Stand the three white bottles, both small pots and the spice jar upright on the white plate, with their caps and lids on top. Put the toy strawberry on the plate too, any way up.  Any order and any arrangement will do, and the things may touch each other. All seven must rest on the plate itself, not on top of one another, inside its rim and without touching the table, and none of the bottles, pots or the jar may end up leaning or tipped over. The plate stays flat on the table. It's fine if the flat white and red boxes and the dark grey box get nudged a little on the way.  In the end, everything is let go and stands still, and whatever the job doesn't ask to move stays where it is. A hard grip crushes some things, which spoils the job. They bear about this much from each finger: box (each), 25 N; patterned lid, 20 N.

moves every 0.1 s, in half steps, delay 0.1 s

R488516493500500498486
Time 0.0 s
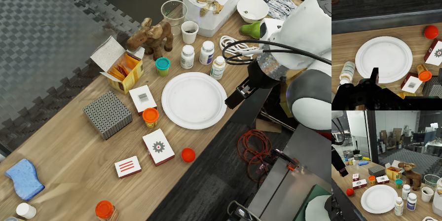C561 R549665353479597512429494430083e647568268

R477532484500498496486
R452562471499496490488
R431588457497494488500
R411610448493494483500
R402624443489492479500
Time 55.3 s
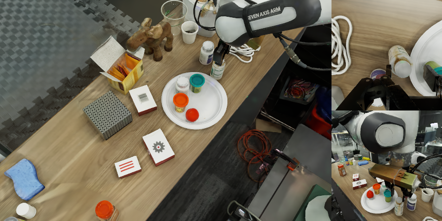C561 R549699408500600499451499413048e605572324

R497536510
R497524512
R497516514
R497512516
R497512516
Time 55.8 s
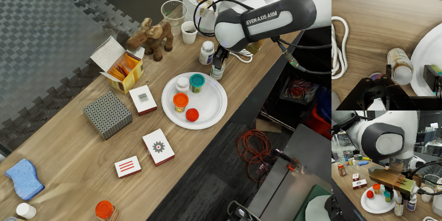C561 R549703408500600498451499413048e605573326

R497512512
R495510508
R496506506
R496502506
R496498504
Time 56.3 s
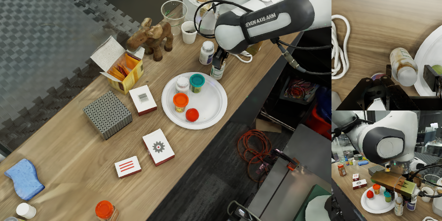C561 R549705409500600500451500413048e604574327

R496496504
R498496502
hold
hold
hold
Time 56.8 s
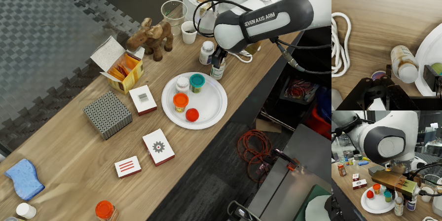C561 R548704410500600500451500413048e604574327

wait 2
R502500498498500500460
R502500498498500500460
R500500498498500500460
R500500498498500500463
R500498498500500500472
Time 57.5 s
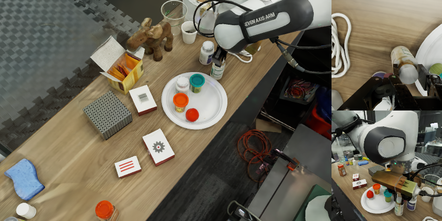C561 R549704409500600500451500413028e604574327

R500498498500500500473
R500500498500500500473
R500500498500500500473
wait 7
R500498498
R502476500
R506454504
R501410492
R493372481
R472354446
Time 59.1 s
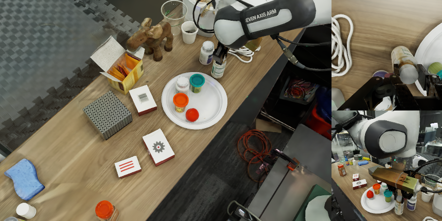C561 R549700410501600499451500413027e605573325

R450352414
R438368382
R435388361
R445430362
R457462371
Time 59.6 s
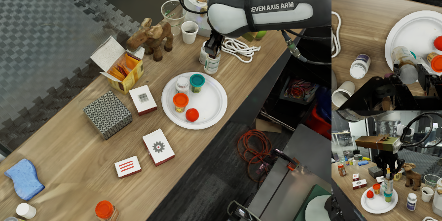C561 R538676395501600500452500412027e608566310

R468524406
R474574438
R476612474
R476634500
R477626514
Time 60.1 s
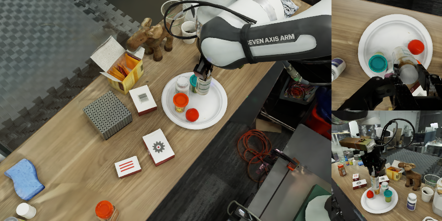C561 R532682379502600499452500413027e608565304

R477610520
R479582521
R481560519
R483540519
R483530521506500504490
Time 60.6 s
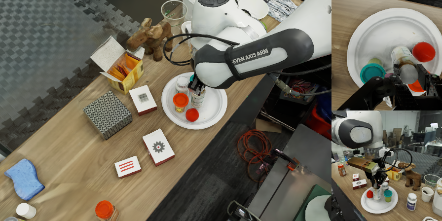C561 R530700379502600498451499413027e602569314

R485516519506500504490
R487508519
R489502517
R489500517
R491500515
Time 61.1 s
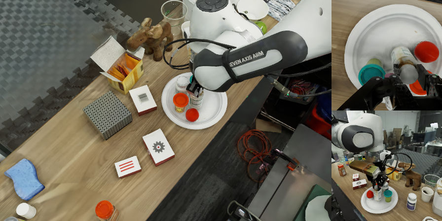C561 R529703380501600498451499413027e601570317

R491500515
R493502512
R495502508
R498502504
hold
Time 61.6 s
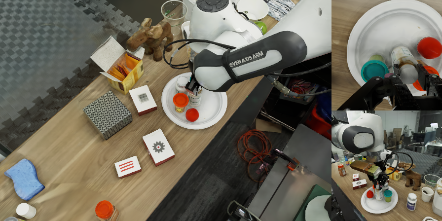C561 R528703382500600500451500413027e600570317

hold
hold
hold
R500498500500500500534
R500498500500500500534
R500498500500500500534
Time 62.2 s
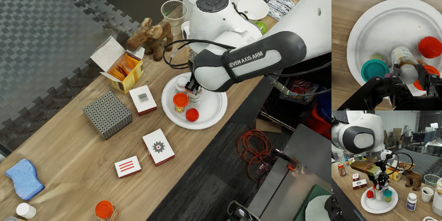C561 R528703382500600500451500413031e600570317

R500500498498500498527
R502500498498500498519
R502500498498500498511
R504502498
R504502498
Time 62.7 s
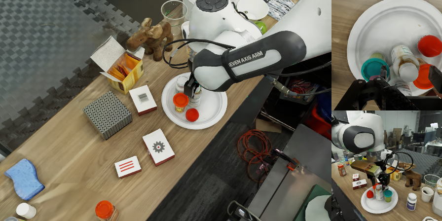C561 R527703382499600500451500413062e600570317

R504502496
R502500498
hold
hold
hold
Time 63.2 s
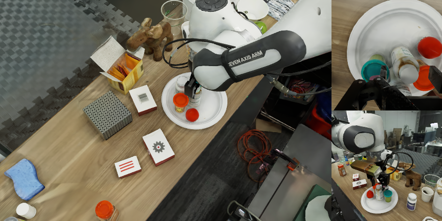C561 R528703382500600500451500413062e600570317

hold
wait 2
R500478500
R500458500
R505442518500498502500
R510432537502494502500
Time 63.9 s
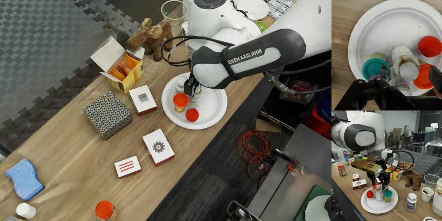C561 R527701383501600499451500413062e600570317

R521448578500486502500
R530470612500478502500
R541498641498470502500
R543522659496466502500
R543538659496466502500
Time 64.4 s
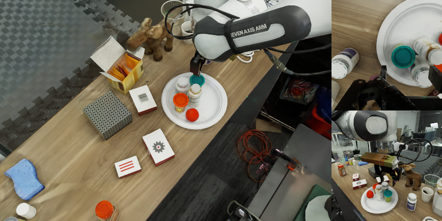C561 R532693399501600501458502409062e602571320

R539544657496466502500
R529538630496472502500
R521528608498478504500
R506516567498484504500
R498506536498488504500
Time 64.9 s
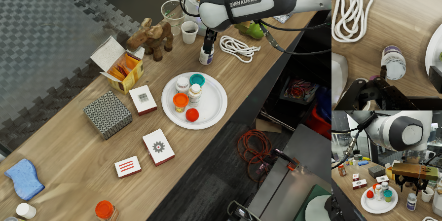C561 R541700423501600500471501404062e600580334

R493498516498492502500
R494496506500492502500
R496494504500492502500
R496496502500494502500
R496498500500494502500
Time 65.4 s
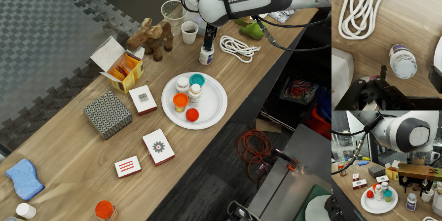C561 R540700427501600500473500404061e599582337

hold
hold
hold
hold
hold
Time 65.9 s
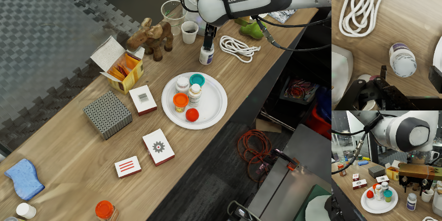C561 R540700426501600500476500403061e599582337

hold
R500512504
R496524506
R496536506
R494546506
R494542506
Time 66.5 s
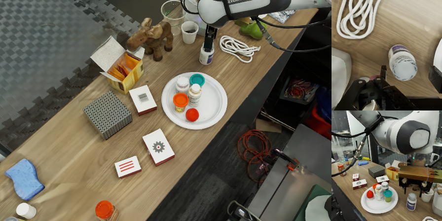C561 R540703426501600499476499403061e599583338

R496536506
R497522508
R497510508
R499504508
R499502508
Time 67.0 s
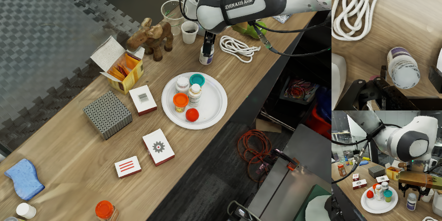C561 R540708426501600498476498403061e598585340

R500502506
R502504502
R504504500
R504504498
R504502498
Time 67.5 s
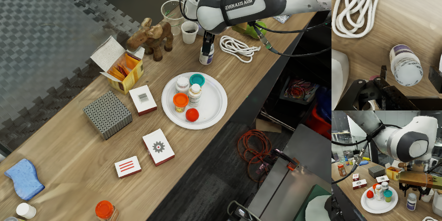C561 R539708427500600500476500403061e598585340

hold
hold
hold
hold
R500498498500502500460
R500498500500502500460
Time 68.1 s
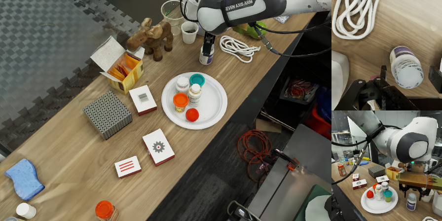C561 R540708427500600500476500403060e598585340

R500498500500502500460
R500498498500502500460
R498498498500502502460
R500500498500502502461
R500498498500502502461
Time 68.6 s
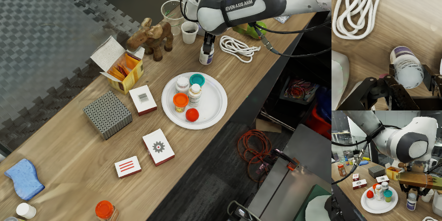C561 R540708427500600500476500403040e598585340

R500498498500502500461
hold
hold
hold
hold
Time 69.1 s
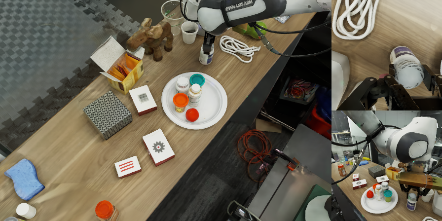C561 R540708427500600500475500403040e598585340

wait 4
R500474498
R500452496498498500490
R499420462498496500490
R499396426498492500490
R500394380496488500490
R505398344496484500490
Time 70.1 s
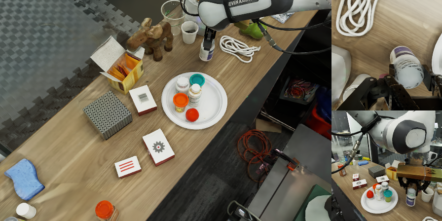C561 R539699424500600502476501403040e600580334

R524412325496482500490
R542424320496482498490
R549462341496482498490
R545492363498484498490
R522544405498486500490
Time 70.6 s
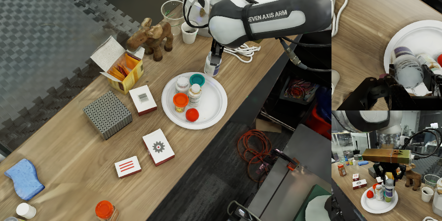C561 R541686396500600500482500402040e607567314

R500584444500488502490
R484598475500490502490
R474598494498492502490
R472582506498494500490
R471568514
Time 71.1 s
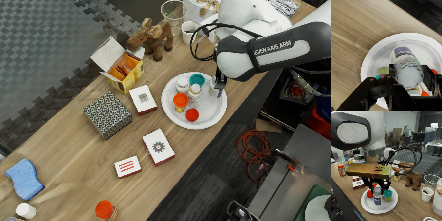C561 R544698384500600500486500401040e608566310

R473550516
R473538516
R475522518
R477512518
R481506519
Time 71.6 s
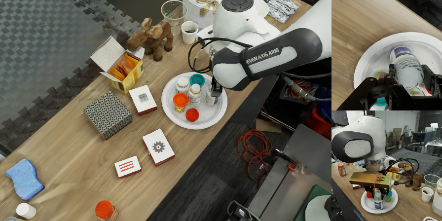C561 R542707384500600499486499401040e605569316

R481504519
R483504519
R483504519
R483504517
R487504511
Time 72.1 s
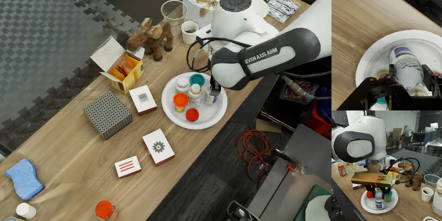C561 R541707385500600500487500401040e604569317

R492504503
hold
hold
R504496496
R506496496
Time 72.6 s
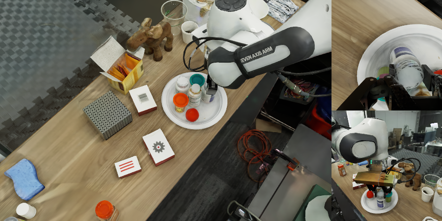C561 R539708386500600500488500401040e603570319

R506496498
R506496498
R506496498
R506496498
R506496496
R504496496
R504496496
R502496498
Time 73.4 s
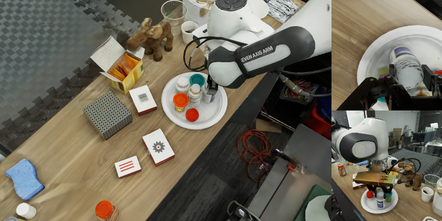C561 R539708386500600499487499401040e603570319

R502496498
hold
hold
hold
hold
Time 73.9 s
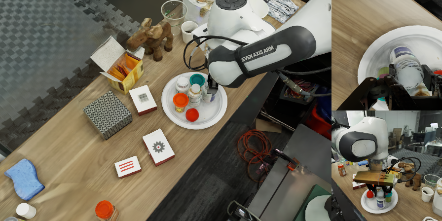C561 R540707386500600499487499401040e603570318

hold
hold
hold
hold
hold
R498500502500498502527
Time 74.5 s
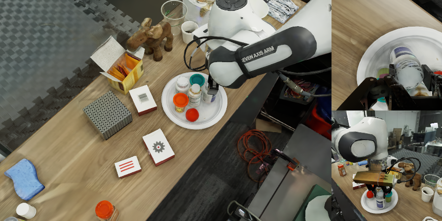C561 R540707386501600499488499401040e603570318

R498500500500498502527
R498502500500498502527
R498502500500500502521
R500502500500500502513
R498502502500500502505
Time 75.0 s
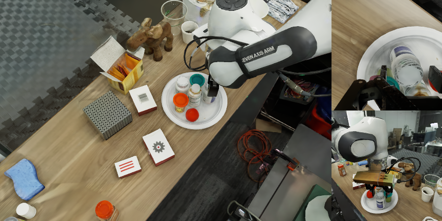C561 R540707386501600499488499401064e603570318

hold
hold
hold
hold
hold
hold
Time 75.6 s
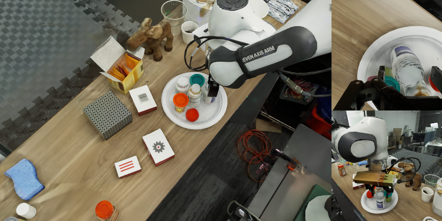C561 R540707386500600500488500401066e604570318

hold
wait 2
R498478498
R496454496
R474426466500506496500
R456406437500512494500
